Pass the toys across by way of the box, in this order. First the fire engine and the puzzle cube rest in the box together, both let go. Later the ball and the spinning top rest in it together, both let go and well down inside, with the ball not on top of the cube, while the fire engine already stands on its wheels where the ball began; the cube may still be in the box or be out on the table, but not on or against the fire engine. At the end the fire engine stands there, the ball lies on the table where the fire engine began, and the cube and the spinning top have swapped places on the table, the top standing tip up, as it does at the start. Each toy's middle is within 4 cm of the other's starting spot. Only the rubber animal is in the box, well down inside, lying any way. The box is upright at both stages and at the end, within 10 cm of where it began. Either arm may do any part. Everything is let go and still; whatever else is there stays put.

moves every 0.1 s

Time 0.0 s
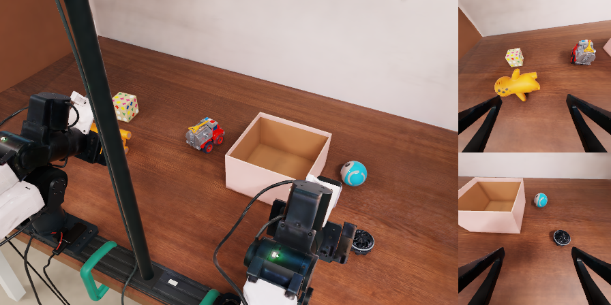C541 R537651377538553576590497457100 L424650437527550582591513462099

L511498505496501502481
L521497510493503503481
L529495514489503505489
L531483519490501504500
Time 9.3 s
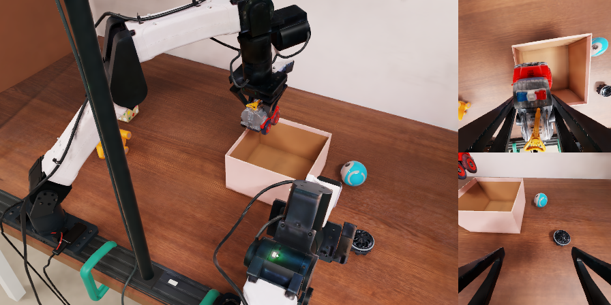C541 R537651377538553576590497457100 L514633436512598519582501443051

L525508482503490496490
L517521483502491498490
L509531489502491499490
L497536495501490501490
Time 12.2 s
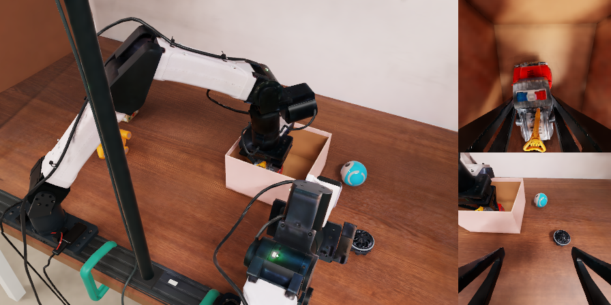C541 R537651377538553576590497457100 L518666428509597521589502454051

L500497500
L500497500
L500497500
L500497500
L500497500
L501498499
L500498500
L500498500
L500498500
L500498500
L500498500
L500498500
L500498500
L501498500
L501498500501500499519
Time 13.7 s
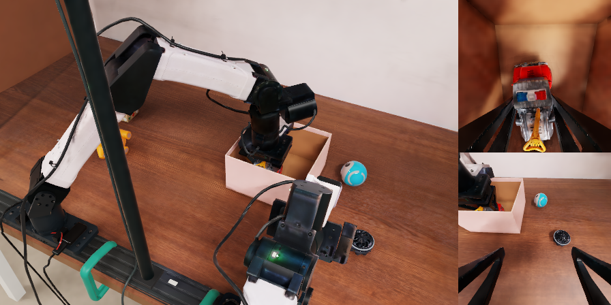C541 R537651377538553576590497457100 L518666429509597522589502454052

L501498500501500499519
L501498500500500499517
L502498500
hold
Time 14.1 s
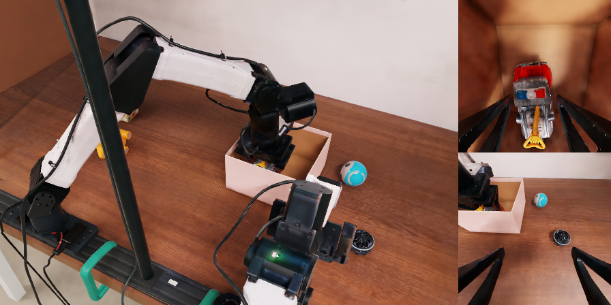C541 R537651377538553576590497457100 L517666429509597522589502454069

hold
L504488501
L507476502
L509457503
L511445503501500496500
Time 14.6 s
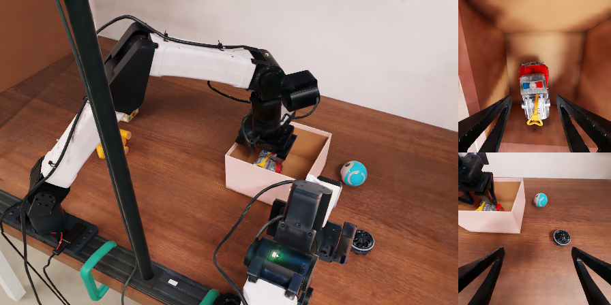C541 R537651377538553576590497457100 L518657429508597522589503454069

L494450510502499497500
L480455517503499497500
L468469523503499498500
L460483530503499499500
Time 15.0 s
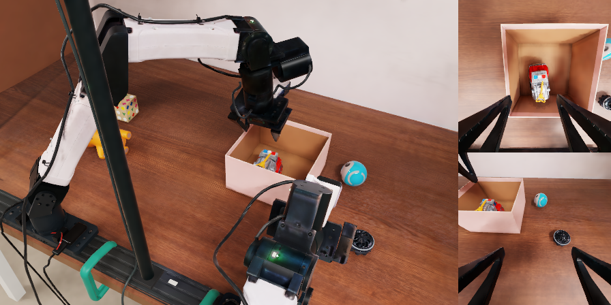C541 R537651377538553576590497457100 L512642432513596524589499455069

L458498532
L458507531501500503500
L460509529501501503500
L461507528501501502500
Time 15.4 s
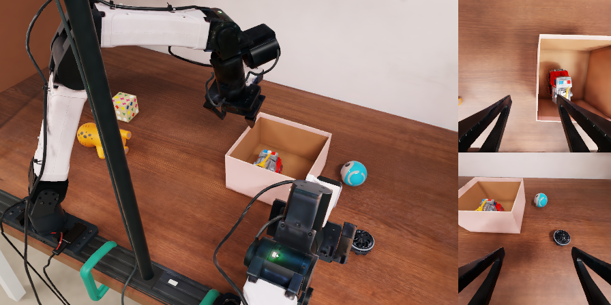C541 R537651377538553576590497457100 L499642441513595527590500457069

L473505519
L473505518500502502500
L470507520500502501500
L462508525500501501500
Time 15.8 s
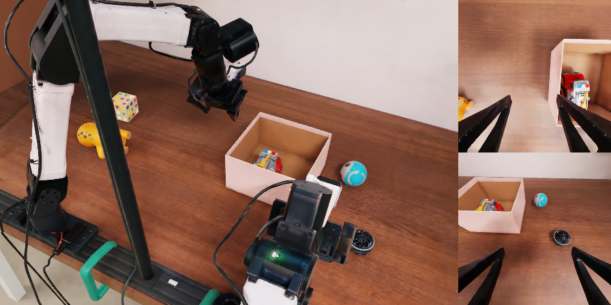C541 R537651377538553576590497457100 L490643448513595529591501458069

L473506518
L474505517
L472508518499502501500
L464509523
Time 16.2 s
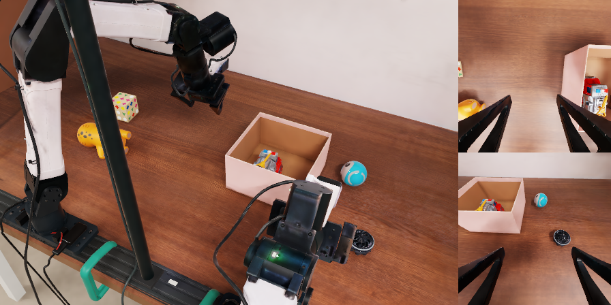C541 R537651377538553576590497457100 L481643455513594531591501459069

L474507516
L475506515499503500500
L473507518499503500500
L463508522
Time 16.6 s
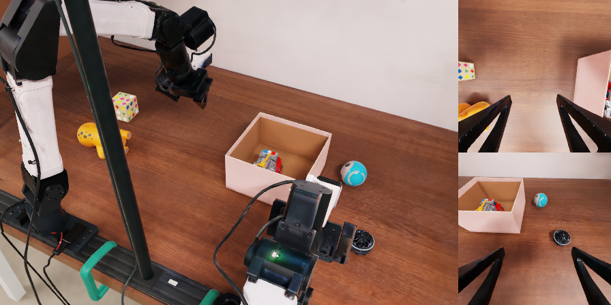C541 R537651377538553576590497457100 L471643461513594533592501460069

L474507516
L475507515499503500500
L474508517499503499500
L465508521
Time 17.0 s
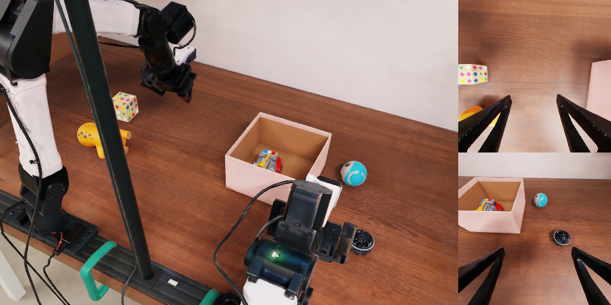C541 R537651377538553576590497457100 L462644468513593535592502461069

L475507514498503500500
L477507514499504499500
L475507516499504499500
L466508521499502499500
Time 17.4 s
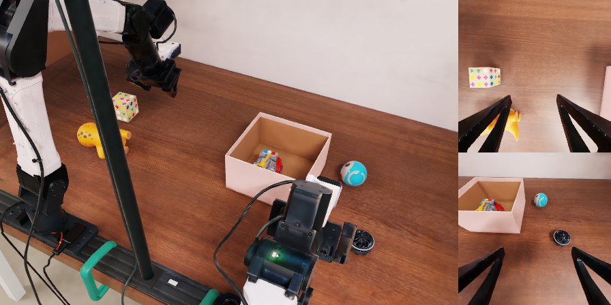C541 R537651377538553576590497457100 L452644475513592536592502462069

L476507514498503499500
L477508513498503499500
L475508516498504498500
L467509522499503498500
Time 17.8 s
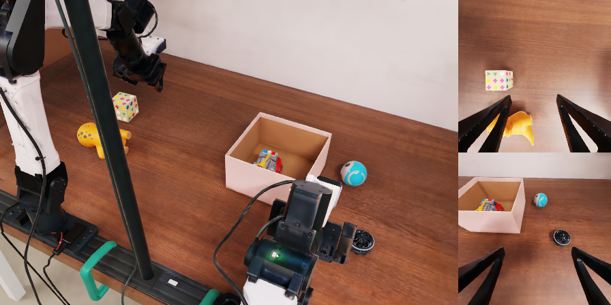C541 R537651377538553576590497457100 L443644481513591538593502463069

L476510515498503499500
L478512514497504499500
L477513517497504498500
L471514522498503498500
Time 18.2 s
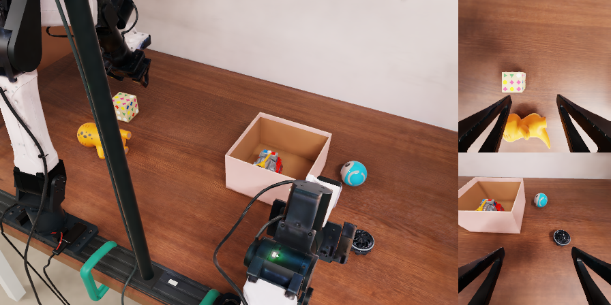C541 R537651377538553576590497457100 L433645486513591539593502463069

L479514520498503498500
L485514518498504498500
L489513517499503498500
L488513518499503498500
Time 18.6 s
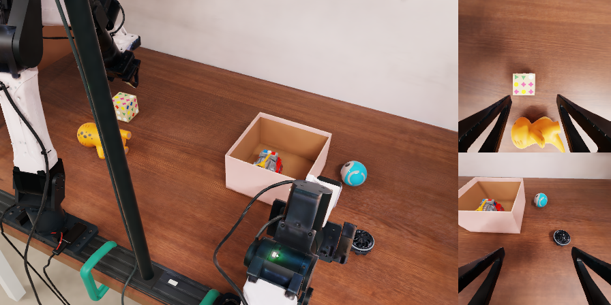C541 R537651377538553576590497457100 L427647490513591540593502463069

L490512516499502498500
L492512514498502497500
L494510513499502497500
L494510513499502497500
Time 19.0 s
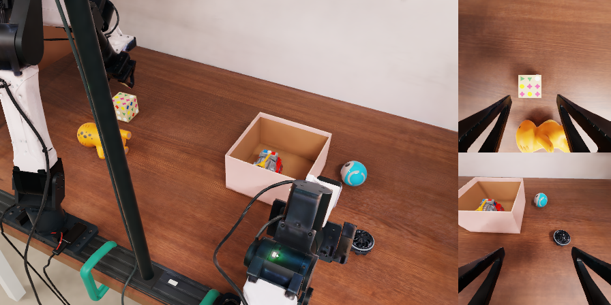C541 R537651377538553576590497457100 L423649492514591540593502463069

L494510513499502497500
L494511512498502498500
L495511511498502498500
L497508510498502497500
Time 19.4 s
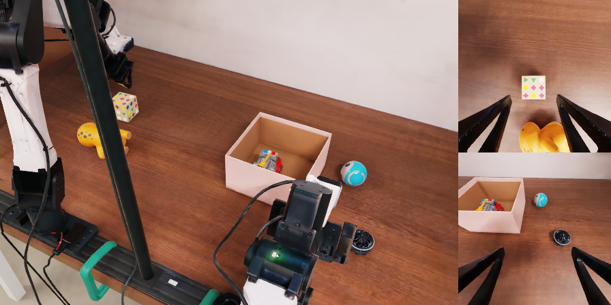C541 R537651377538553576590497457100 L422650493514591540593502462069

L499507509499501497500
L500506509499501497500
L500507508498501498500
L500508507498501498500
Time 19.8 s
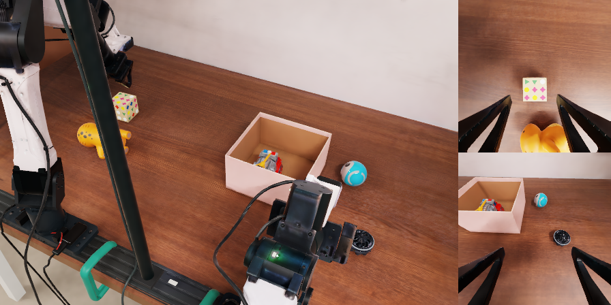C541 R537651377538553576590497457100 L421651494515590540592502462069

L500507505
L500504502
L500500502
L500499502
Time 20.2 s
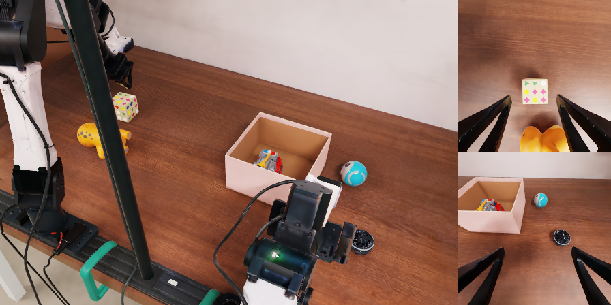C541 R537651377538553576590497457100 L421652495516591539592500461069

hold
hold
hold
hold
hold
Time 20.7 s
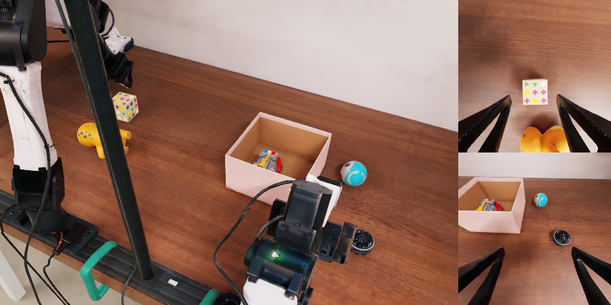C541 R537651377538553576590497457100 L421652495517591539592500461069

R502490505497497500488 L500504498500500500516
R505480510494494501488 L500507497500500500516
R510471519491489501494 L500511496499499500508
R511465528491483500500 L499515492
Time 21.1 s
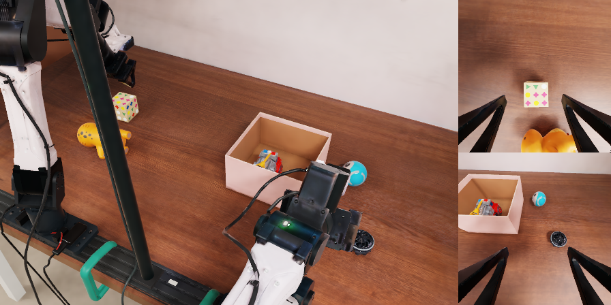C541 R541647379535562570591496458088 L422651497517590541592500461085

R505475523494484499500 L499516490
R506482528495482499500 L499518489497499500500
R511486533494482499500 L499519490
R513487532494484499500 L499518489496499500500
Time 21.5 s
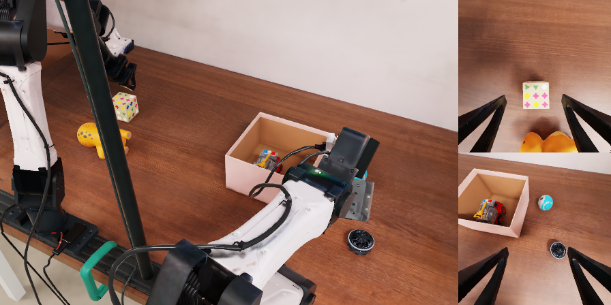C541 R545644387523571567596495473088 L422654496517589541592501461085

R514490533493484499500 L499519489496499500500
R517489536494484498500 L499520490497499500500
R518487535495485498500 L499521489496499500500
R518491535494485499500 L499522489496499500500
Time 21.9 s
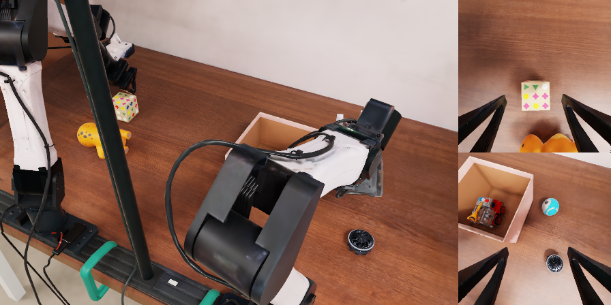C541 R550644397512579560599495487088 L422656496517589541592501461085

R519489537493484499500 L499521490496499500500
R518491534494486499500 L499520490496499500500
R518492535493485499500 L499521490496499500500
R518492536492484500500 L499522491497499500500
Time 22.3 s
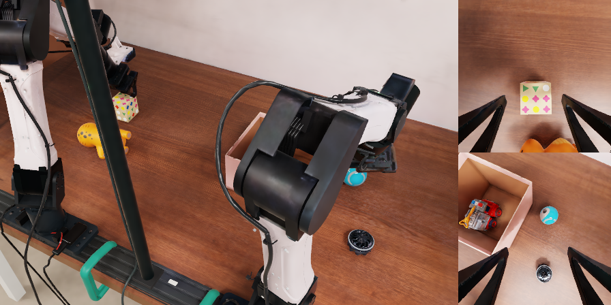C541 R557643407504586552600496499088 L422659496517589542592501461085

R517492535494485499500 L499521490496499500500
R516495536494484499500 L499522489496499500500
R513496534494484500500 L499521490497499500500
R514497535494485500500 L499520490496499500500
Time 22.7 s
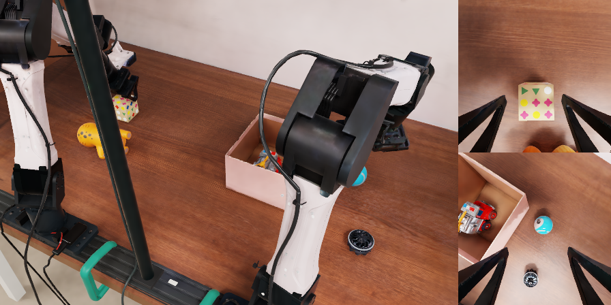C541 R564643417496591542599499512088 L422663497517589542592501461085

R507498525497488500500 L499518489496499501500
R505501520498490499500 L499516490496499500500
R503504516497491500500 L499515490497499500500
R503507516497491500500 L499516490497499500500
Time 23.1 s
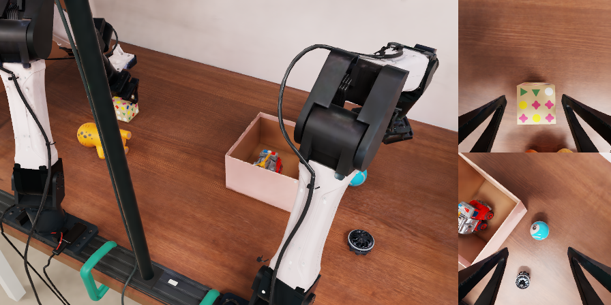C541 R567644423492592537598500520088 L422665497517589542592500461085

R502508514497492500500 L499516490496499500500
R501506512497493500500 L499515489496499501500
R501504511498493499500 L499514490497499500500
R501504511498494499500 L499513491497499500500
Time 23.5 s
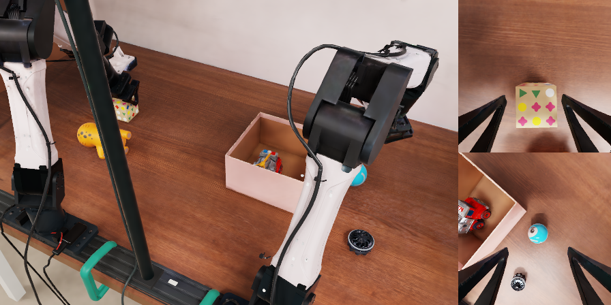C541 R568647425490594534597501525088 L422666497517589541592500461085

R501505510497494499500 L499514490497499500500
R501506510497495500500 L499514490496499500500
R500504508498496500500 L499512489496499500500
R499503505499496499500 L499511489496499501500
